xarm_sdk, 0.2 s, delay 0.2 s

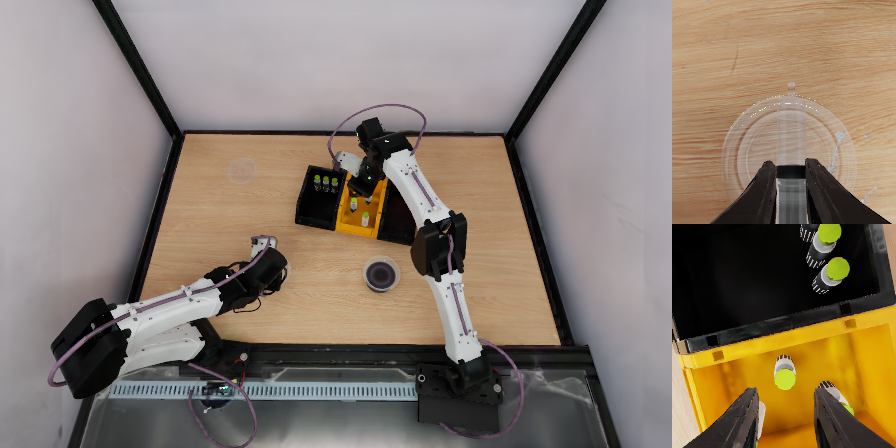R 461 -11 117, 13 34 -93, 95 -32 2, 30. L 225 193 66, 63 -1 -77, -1 -100 1, 15. Camera -133 -22 968, 49 5 -87, 11 -99 0
right.set_servo_cartesian([461.2, -10.7, 116.7, 179.0, -21.3, 71.9])
right.set_gripper_position(268)
left.set_servo_cartesian([225.4, 192.7, 65.7, 179.5, -39.4, -0.3])
left.set_gripper_position(133)

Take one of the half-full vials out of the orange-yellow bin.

right.set_servo_cartesian([462.9, -11.1, 116.2, 178.8, -21.3, 71.4])
right.set_gripper_position(263)
left.set_servo_cartesian([224.8, 193.9, 63.8, 179.8, -39.4, -0.3])
left.set_gripper_position(0)
